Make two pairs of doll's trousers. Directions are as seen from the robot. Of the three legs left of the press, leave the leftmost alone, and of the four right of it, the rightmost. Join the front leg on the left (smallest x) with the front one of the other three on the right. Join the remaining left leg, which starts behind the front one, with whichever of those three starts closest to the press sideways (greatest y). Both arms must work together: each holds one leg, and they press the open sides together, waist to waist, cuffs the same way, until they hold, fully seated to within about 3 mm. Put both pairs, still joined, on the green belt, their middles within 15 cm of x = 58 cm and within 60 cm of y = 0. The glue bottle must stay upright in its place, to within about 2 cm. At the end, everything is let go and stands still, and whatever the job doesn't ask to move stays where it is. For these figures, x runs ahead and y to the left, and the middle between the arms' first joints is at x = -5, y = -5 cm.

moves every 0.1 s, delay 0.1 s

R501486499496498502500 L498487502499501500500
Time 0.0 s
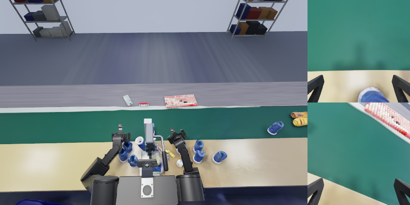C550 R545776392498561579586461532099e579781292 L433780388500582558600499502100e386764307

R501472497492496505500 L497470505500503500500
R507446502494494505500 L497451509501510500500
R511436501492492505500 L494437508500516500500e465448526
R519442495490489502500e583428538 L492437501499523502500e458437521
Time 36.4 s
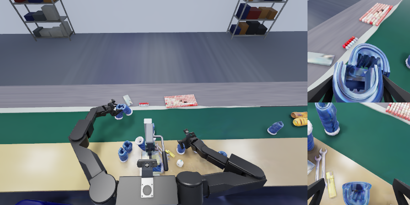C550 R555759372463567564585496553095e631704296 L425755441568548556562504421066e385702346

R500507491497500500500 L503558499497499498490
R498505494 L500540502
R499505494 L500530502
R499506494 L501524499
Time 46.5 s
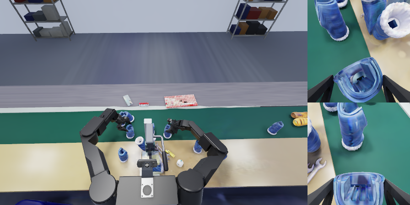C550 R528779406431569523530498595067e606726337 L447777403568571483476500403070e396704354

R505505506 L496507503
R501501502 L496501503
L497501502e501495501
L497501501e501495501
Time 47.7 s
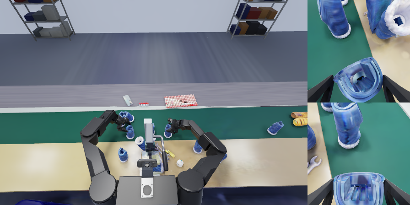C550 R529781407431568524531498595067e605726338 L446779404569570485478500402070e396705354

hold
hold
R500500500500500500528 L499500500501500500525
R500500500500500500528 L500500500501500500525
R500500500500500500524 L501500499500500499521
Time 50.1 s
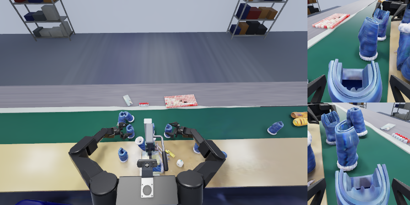C550 R529783407410524537538499592093e605738330 L448782405590525535536500407093e377726334

R503501500 L497500499
R502502500 L498501498
R502502499
R501502500
hold
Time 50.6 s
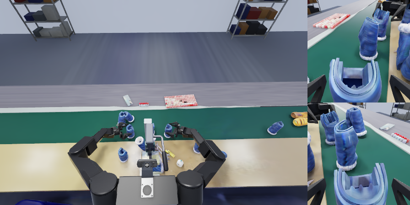C550 R529783407411524538539500592093e605738330 L447782405590525535536500407093e376725333

hold
hold
hold
hold
R501498499500500500460 L501498503500495500460
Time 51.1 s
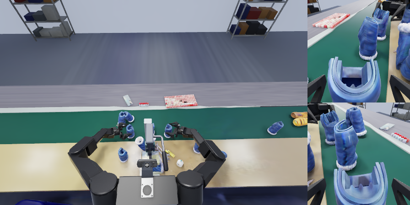C550 R529783407411524538539500592093e605738330 L447783404590525535536500407093e376726333

R502496498500499500460 L502497505500490500460
R501496498500499500460 L503497498501495500460
R501497499500500500460 L504499495500500499460
R501497500500500500460 L503499499500501499460
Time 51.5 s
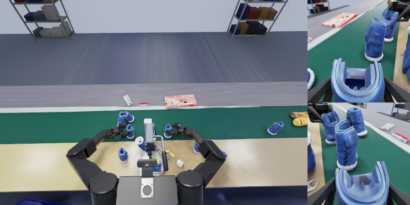C550 R529783407410524537538500592063e605738330 L447782406587525543545500411067e374726331

R501497499500500500460 L501499501501500500460
R502497500
R501498499
R501498500
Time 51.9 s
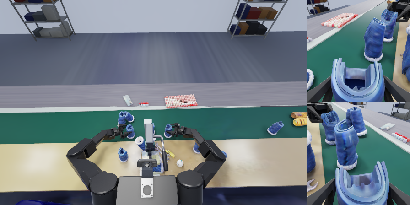C550 R530783407410524537538500592063e605738330 L447782405587525543545500411067e374726331

R500498499
R499498500
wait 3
R499484500500499499490 L505488500499503502490
R500469500500497498490 L508477500499505503490
R500447501503495496490 L512459502500508505490
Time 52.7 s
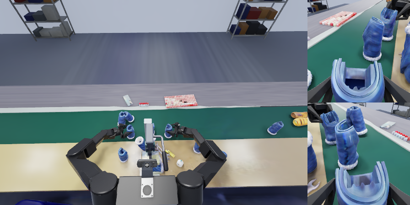C550 R530779405410527535537502593063e607735329 L449781404587529539541498409067e374724331

R501435505503495495490 L512448506500509507490
R497430502504493494490 L516442508502510508490
R496433501504492493490 L520445506502511509490
R485444499503492493490 L527452502501512509490
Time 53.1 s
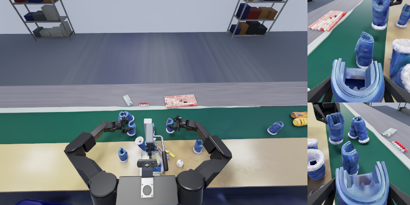C550 R530757407410533530531498595063e611726330 L454764405588538528531499405067e375716335

R476457500503493493490e494484515 L535453503501512508490
R458475496502492493490e484496521 L543456502501511507490
R442483497502492495490 L542460503502510507490e525480523
R433486495502491497490 L539468502502508505490e523485520
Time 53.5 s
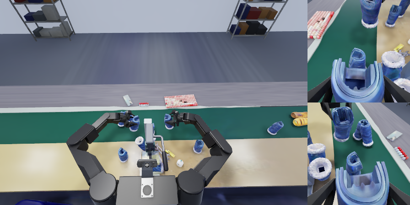C550 R518743406413544522522493597063e607719337 L468747406585551513515501401067e381705343

R436491495503493497490 L538473504502505502490
R450499496501495497490 L531480504502503502490
R460501496501496498490 L526485504502502501490
R474498500 L517494502
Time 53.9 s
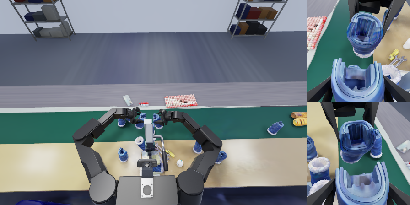C550 R500741404413545518516492598063e598721345 L479741406585551510510502401067e388702349

R483498499 L513497501
R491499499 L506495502
R495499500 L504495502
R496499500 L503495502
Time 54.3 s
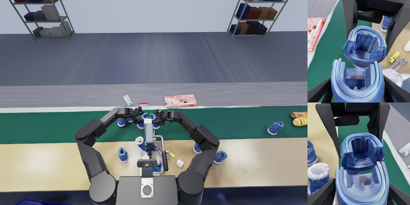C550 R495741404412545517515492598063e595721348 L483741407585552510510502401067e390702350

R496499500e496503502 L503495502
R496499500e496503502 L503495502
R494497501 L503495502
R496499500 L502495502
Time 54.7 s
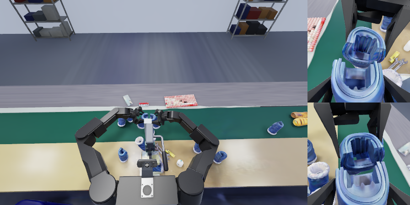C550 R494741404413546517515491598063e595722348 L483741406585552509510502400067e390702350

L501497501
hold
hold
hold
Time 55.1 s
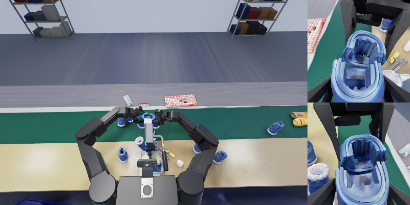C550 R494740404413546517515490598063e594722348 L484740406585552509509502400067e391701351

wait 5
R501501500 L500500501
R501501499501499500490 L499499502499500500490
R498501499 L502499503
R495500500 L504500504
R493500500 L505501502
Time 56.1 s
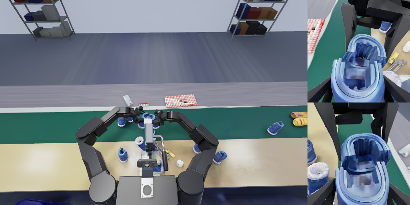C550 R493741404413546517514490599063e594722348 L485739407585552508509501400067e391701351

R493500500 L505501501
R494500500 L505500501
R493500499501500500490 L507500500499501499490
R492500498 L507500499498501499490
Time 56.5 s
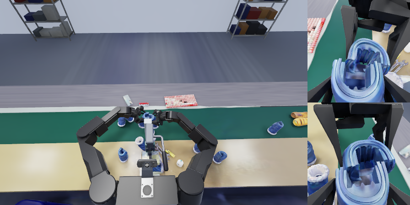C550 R492741405413546518515489598063e593723349 L485740408584553509510501401067e392701352

R491500497502499501490 L508499498
R492499495500498501490 L507499497
R492499493498497501490 L508498497502502499490
R492497494497498501490 L508497497503502499490
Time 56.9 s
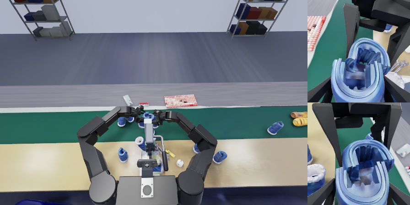C550 R492742405414547520516489598063e593723349 L485740409584553509511500401067e393701352

R492497495497498501490 L507497496503502499490
R492497495500498501490 L507497495501502499490
R493498497502498501490 L505497496499501499490
R495497496502498501490 L503497497
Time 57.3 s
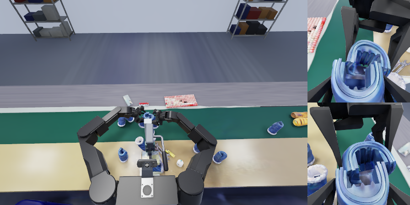C550 R491742405414547519516490598063e593723349 L486740408584553510510502401067e393701352

R498497496 L501498496
R500498496 L499498497
R503498496 L496499497500500499490
R502498497 L496498498
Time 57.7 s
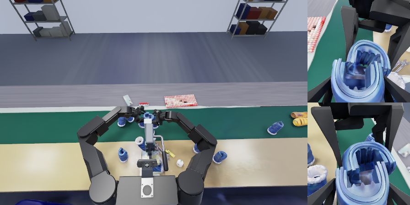C550 R491742405413546519516490598063e593723349 L486740408584554509510502400067e393701352

R502499497 L497499498
R501499498 L498499498
R501499498 L497499498
R501498498 L497499498
R501498498 L497499498
R501499498 L498499498
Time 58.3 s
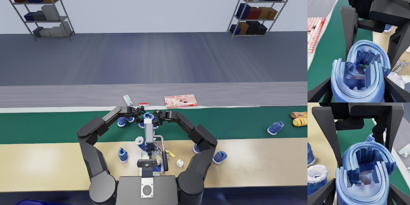C550 R492741404413546518515490598063e593723349 L486740408584553509510502400067e393701352

hold
hold
hold
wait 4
L499501501499499500526
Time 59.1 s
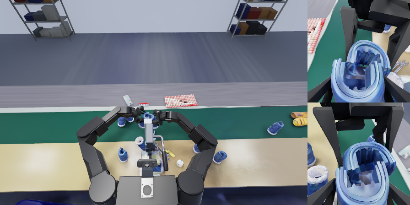C550 R491741404413545518515489598063e593723349 L486739407584553509509502400067e392701352

L499501501499499500526
L499501500500500500523
R501501501 L498506500500500501505
R502501501 L498506500
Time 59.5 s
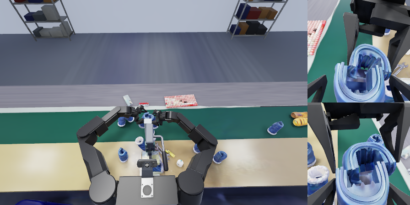C550 R491740404413545518514489598063e593723349 L486738407585551509510502400091e392701352

R501501501 L498505500
R502501502 L498505499
R502501503499502500490 L496502499
R503501504 L494499499
R510501511500503500490 L485493498
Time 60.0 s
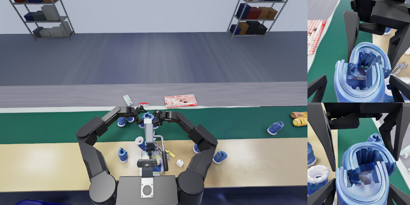C550 R492741404413546518515489598063e593723349 L485738407585551510510501401091e391701351

R517501519500505500490 L478487497
R530500534500509499490 L464480495500499501500
R540499545500511499490 L455475492
R545497553500513499490 L454473490503500501500
